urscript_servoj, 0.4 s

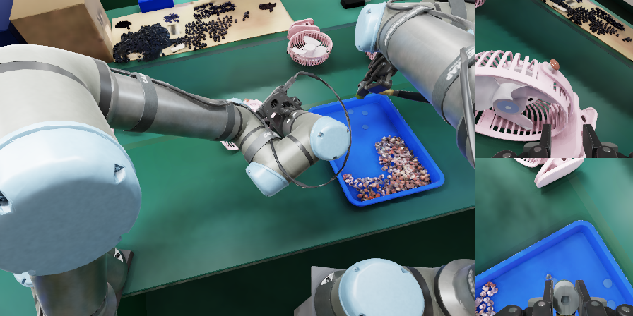R joints -87 -92 -110 -66 108 -79, 493 -330 213, 5 34 -94, 99 -15 0, 24. L joints -139 -115 -111 -30 141 -101, 446 -90 148, 70 40 -59, 68 -62 39, 32. Camera -90 -110 776, 52 12 -85, 12 -99 -6
servoj([-1.5219, -1.6049, -1.9144, -1.1485, 1.8902, -1.3742]) # right
rq_move(185) # right
servoj([-2.4218, -2.0104, -1.9329, -0.5248, 2.4603, -1.7649]) # left
rq_move(162) # left

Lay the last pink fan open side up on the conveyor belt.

rq_move(255) # right
servoj([-2.3564, -2.0755, -1.9448, -0.3683, 2.4435, -1.6559]) # left
rq_move(179) # left
